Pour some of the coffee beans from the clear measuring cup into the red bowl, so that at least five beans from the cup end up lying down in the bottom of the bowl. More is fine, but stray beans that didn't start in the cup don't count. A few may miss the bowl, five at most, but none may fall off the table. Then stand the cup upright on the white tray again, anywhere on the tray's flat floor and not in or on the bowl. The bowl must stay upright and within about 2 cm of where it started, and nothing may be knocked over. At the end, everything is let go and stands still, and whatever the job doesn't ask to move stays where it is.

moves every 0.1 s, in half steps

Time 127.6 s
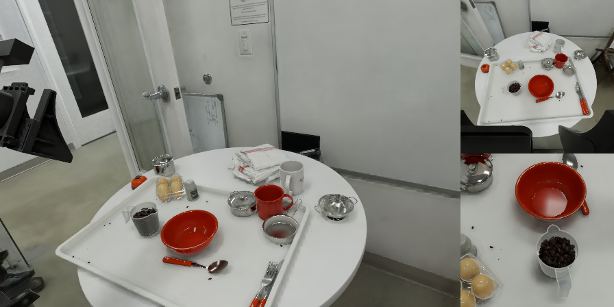C526 R415548360543567561582499443072

R491518511
R483536524504498500500
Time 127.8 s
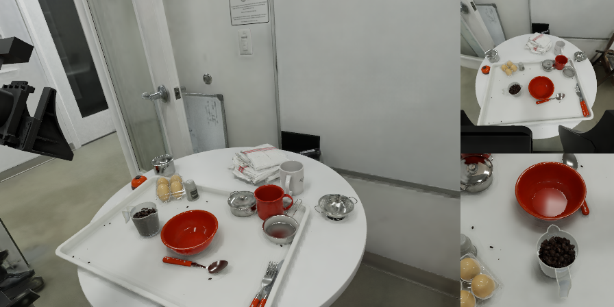C526 R415547362543564563583499444072

R465572538504496502493
R453614539497496506493
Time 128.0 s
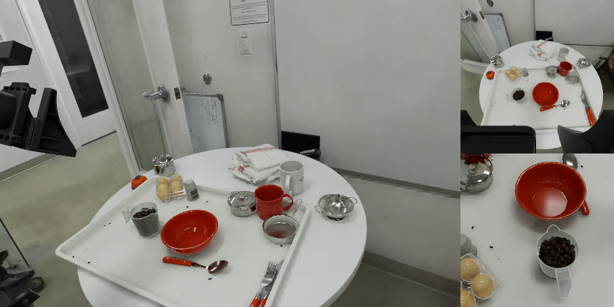C526 R413550367542560568584501446065

R444646548497498508490
R443660555497500508500
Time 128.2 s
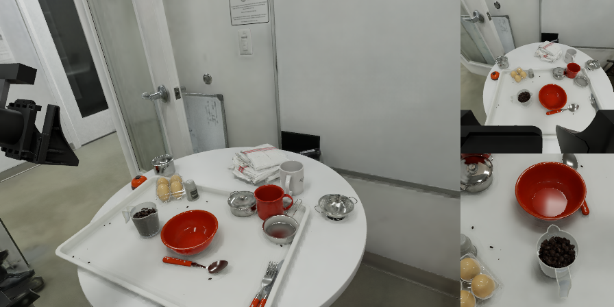C526 R409558373541556572586503449059

R443680557495500509490
R443696555491500511500
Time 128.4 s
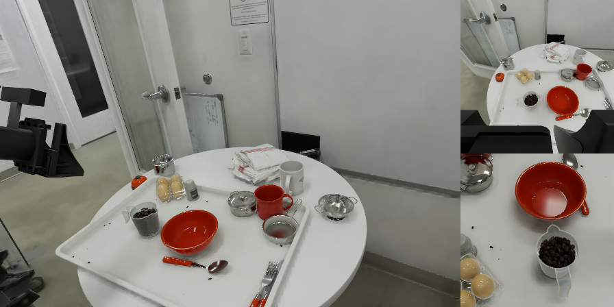C526 R404569381539554575587505451054

R446700550491502509491
R446700550491500509494
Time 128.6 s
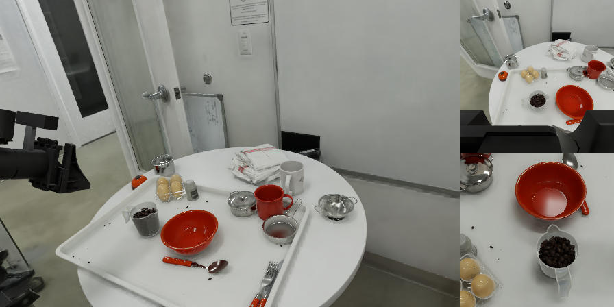C526 R400581389537551578588508453047

R450698546491500507489
R454698543491500505495
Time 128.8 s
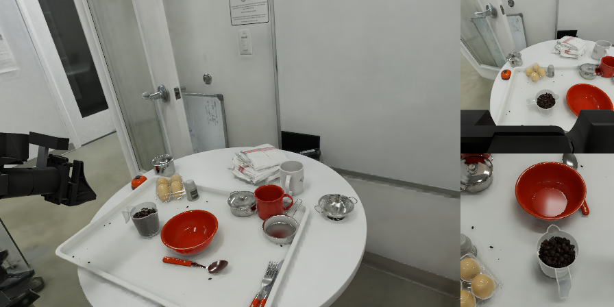C526 R396594397535549580589510455039

R461696542493498505489
R465692542496496503500
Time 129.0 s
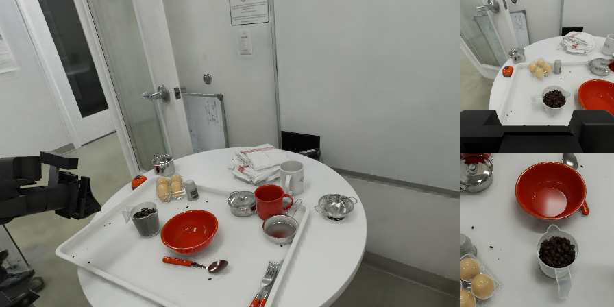C526 R393609403534547581589511456033

R475670543498494504500
R482638552504494502500
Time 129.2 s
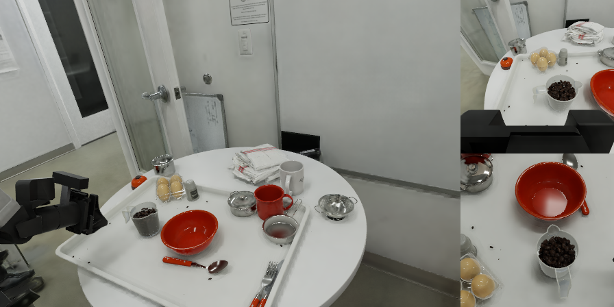C526 R392622407532547582590512458030

R492600551508492501500
R492582545506490501500
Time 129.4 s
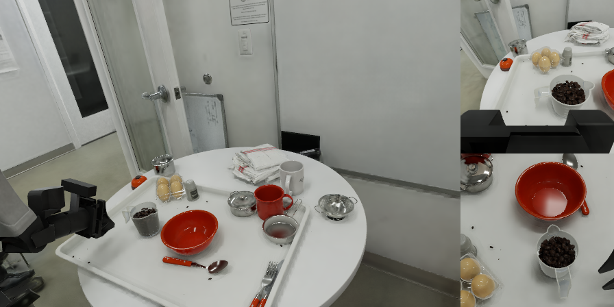C526 R392628413532542585590514459030

R494568532502490502500
R497558524502490502500
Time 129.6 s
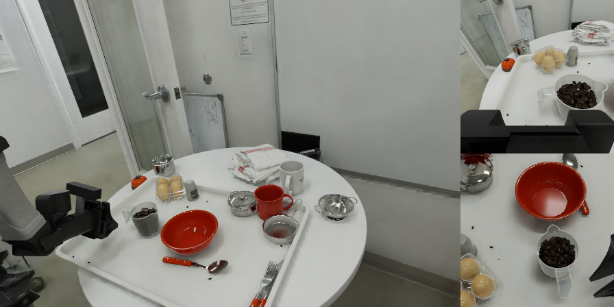C526 R391632417530540587591516461030

R497544510500492500500
R498540500496494500500
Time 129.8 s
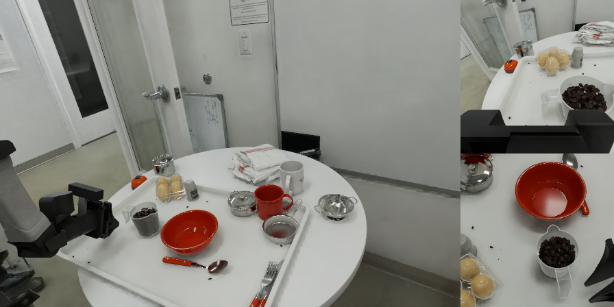C526 R391633419528538588592517463030

R499536490494496499500
R501534488494498499500
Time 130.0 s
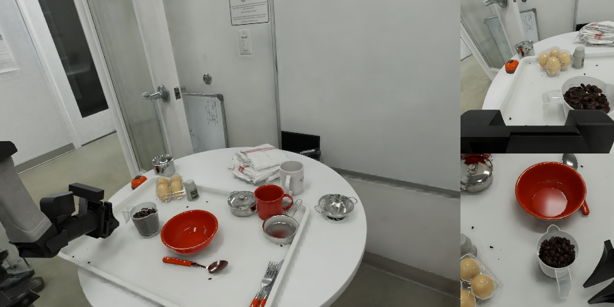C526 R391633420528537589592517464030

R502534484492498499500
R502534482492498499500
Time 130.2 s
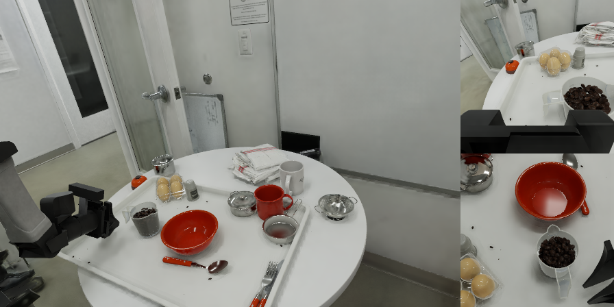C526 R391633420528537589592517464030

R502534482492498499500
R502534482490498499500
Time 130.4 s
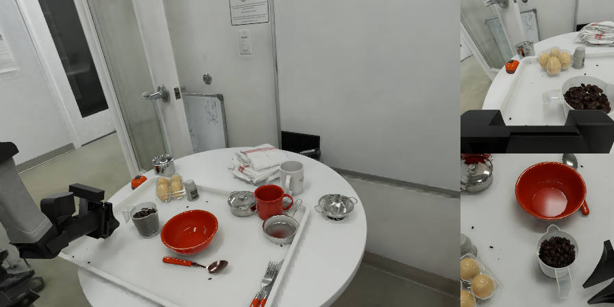C526 R391634420527538589592517464030

R502532484490498499500
R501520488494498499500
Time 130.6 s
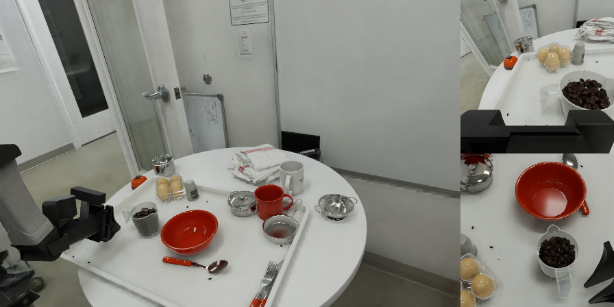C526 R391636419527539588592516464030

R499510494
R498506496
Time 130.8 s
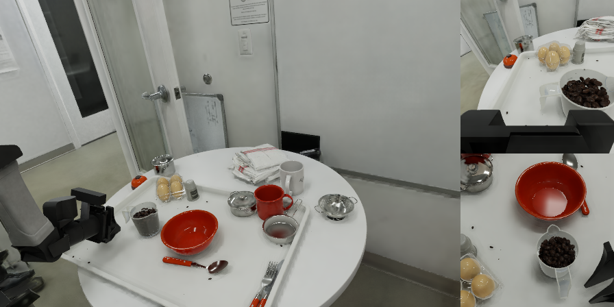C526 R391637418527540588592516465030

R498502496
R498502496
R498502496
R498502496
R500502498
R500502496
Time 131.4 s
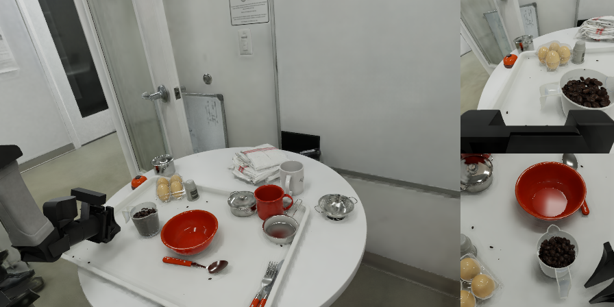C526 R391637418527540588592516465030

R500502498
R509504511504502498500
R517508524510502497500
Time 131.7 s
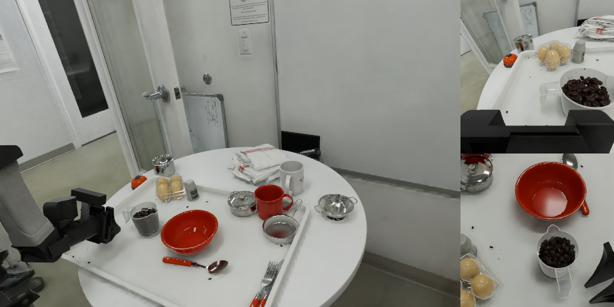C526 R391638418527540588592516465030

R527510544519504494500
R531506560523504491500
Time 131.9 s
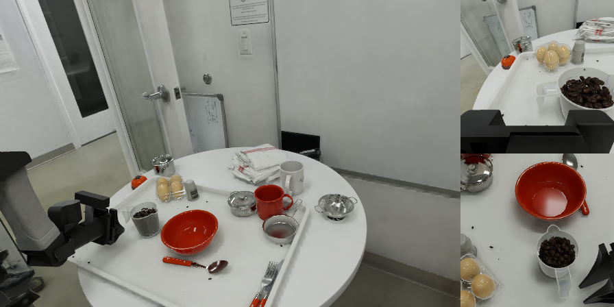C526 R393640421528536589592516465030

R529500562519502492500
R523494559515502494500
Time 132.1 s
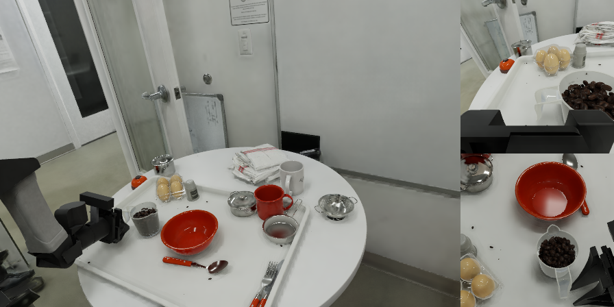C526 R395642426529531590592516465030

R518488549511502495500
R514488538506502497500
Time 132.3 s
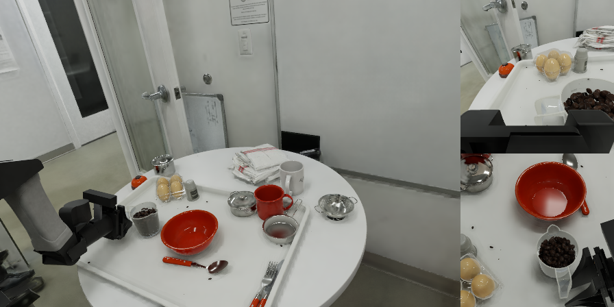C526 R396641429529529591592516465030

R507492523
R506494515
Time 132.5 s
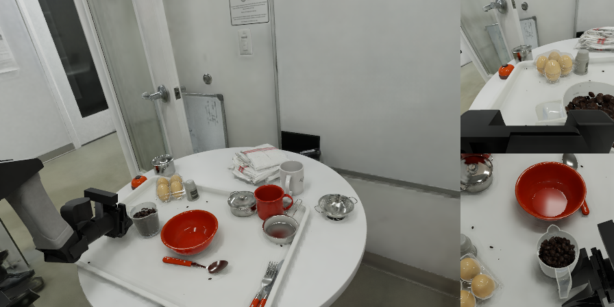C526 R396641430529529591592516465030

R505496511
R505496511
R505496511
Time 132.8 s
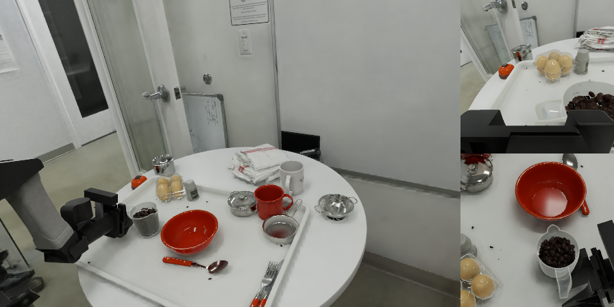C526 R396641430529529591592516465030

R505494511
R503494508
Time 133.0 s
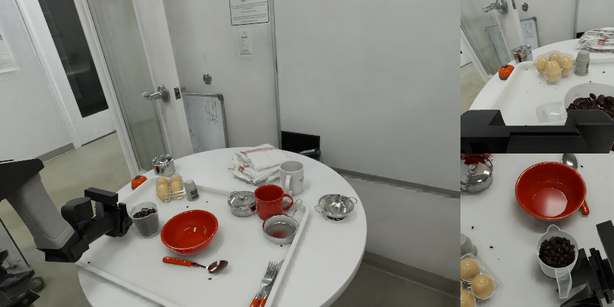C526 R397640431529528591592516465030

R503498504
hold
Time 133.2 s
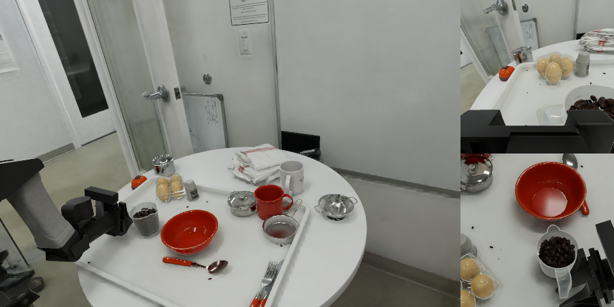C526 R397640431529528591592516465030

hold
hold
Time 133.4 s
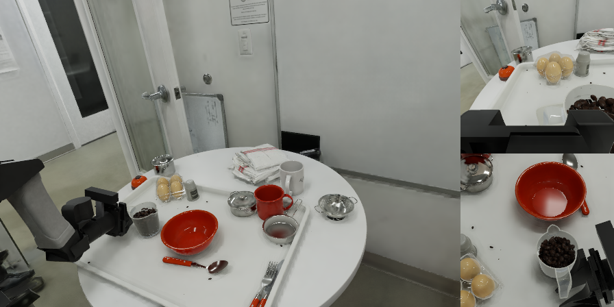C526 R397640431529528591592516465030

hold
hold
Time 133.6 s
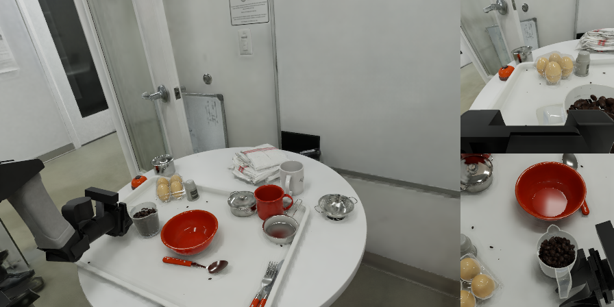C526 R397640431529528591592516465030

R500498500502500500469
R500498500500500500469
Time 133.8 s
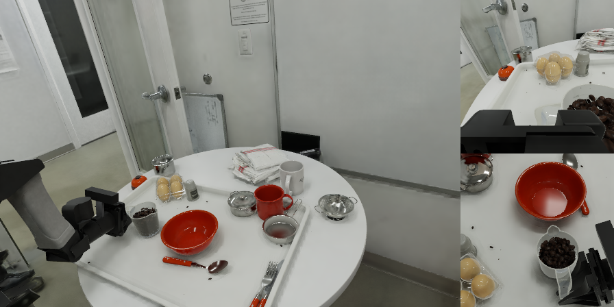C526 R397640431530528591592516465013

R500498500500500500482
R498500500502500502492
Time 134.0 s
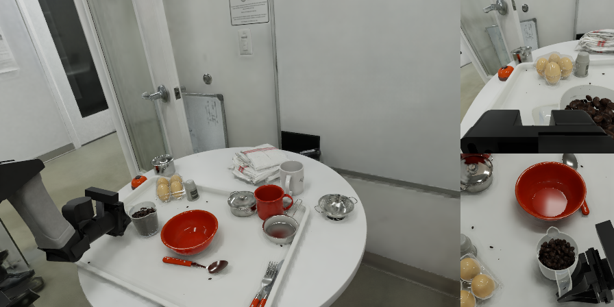C526 R397640431530528591593515465008

R498500500502500502492
R498500500500500502492
R497464506504500502492
R499426512506500501492
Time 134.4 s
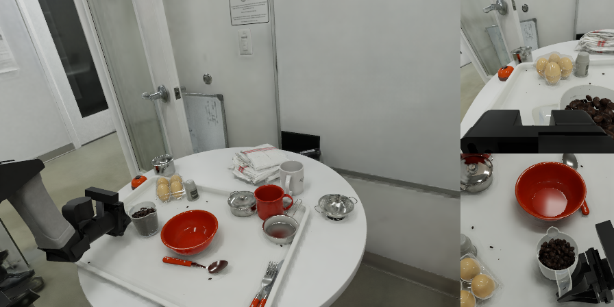C526 R397640431530528591593515465008

R502382504507500511492
R506338501512500520492
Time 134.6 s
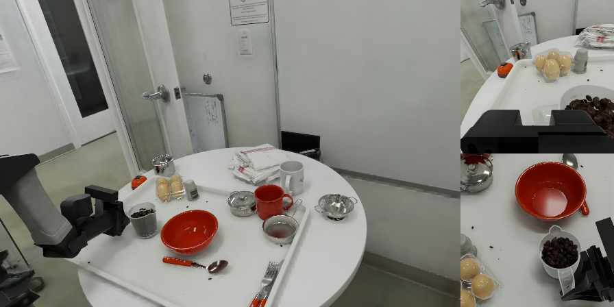C526 R397638429529534589592517464008

R518304502521502539492
R526292501526504554492
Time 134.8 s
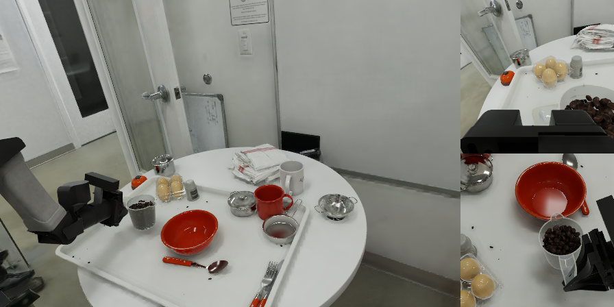C526 R399626428528536589589526462008

R531320492526506568492
R530352486523508573492
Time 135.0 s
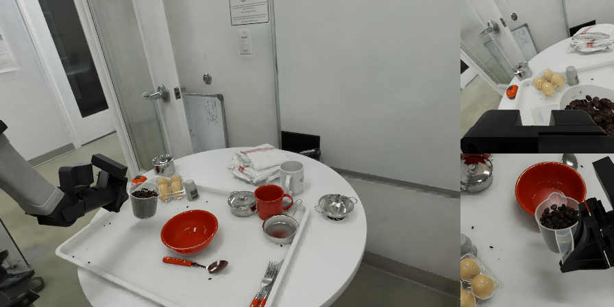C526 R404614428526536590581542460008

R530388482521508579492
R531406480518510581492
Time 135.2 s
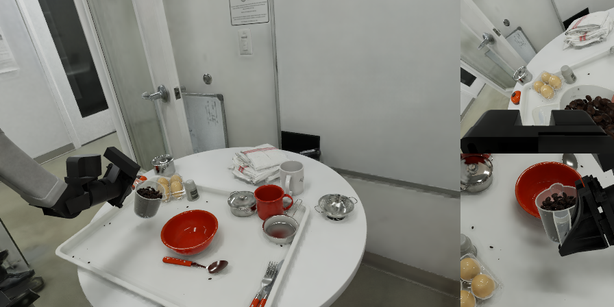C526 R408610425523540589569557456008

R536412484522512581492
R543406493527514578492
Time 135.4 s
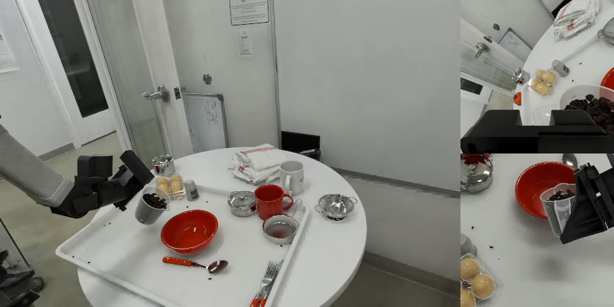C526 R412609422520544588553571453008

R552398500533514577492
R558390507537514575492
